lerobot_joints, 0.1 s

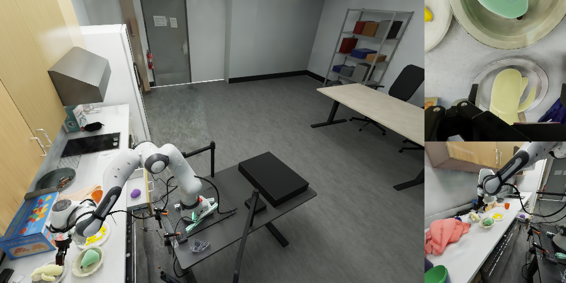R joints 4 21 2 -107 -2 146 21, 707 67 308, 31 2 -95, 22 97 9, 88. Camera 318 881 1377, -40 -71 -58, -87 49 0
{"j1.pos": 3.9, "j2.pos": 20.9, "j3.pos": 1.7, "j4.pos": -107.3, "j5.pos": -2.3, "j6.pos": 146.2, "j7.pos": 20.7, "grip.pos": 99}

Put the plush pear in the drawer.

{"j1.pos": 1.1, "j2.pos": 16.9, "j3.pos": 4.8, "j4.pos": -110.9, "j5.pos": -1.3, "j6.pos": 141.4, "j7.pos": 6.3, "grip.pos": 100}
